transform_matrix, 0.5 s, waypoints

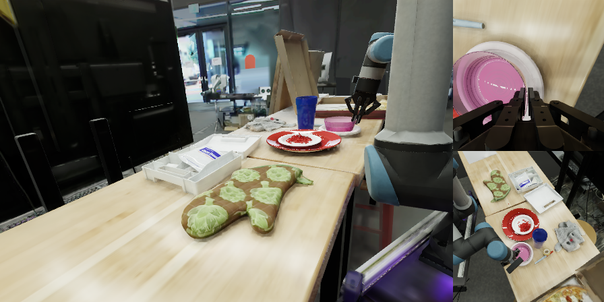R 443 -309 56, 17 13 -98, -77 -61 -21, 4. Camera -61 573 280, 83 -46 -33, -52 -85 -10
matrix: 0.621 -0.766 0.165 0.443 -0.784 -0.607 0.131 -0.309 0.000 -0.211 -0.978 0.056; gripper: 0.004

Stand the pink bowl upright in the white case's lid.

matrix: 0.620 -0.766 0.167 0.438 -0.784 -0.606 0.132 -0.289 0.000 -0.212 -0.977 0.102; gripper: 0.000
